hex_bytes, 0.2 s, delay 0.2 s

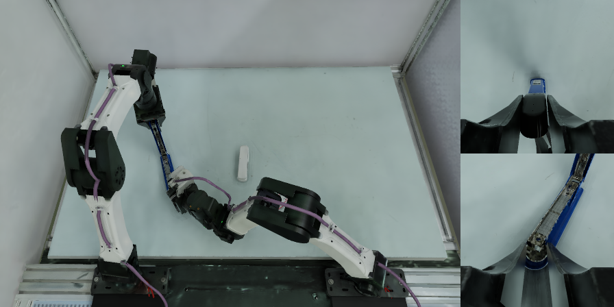R -208 936 435, -71 19 68, 69 1 72, 26. L -262 830 608, -10 94 32, 97 2 25, 28. Camera 961, -3 86 51, 100 4 0

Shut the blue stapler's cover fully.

80A8007FF800800800B3769E8047B97F274D7FBB5E
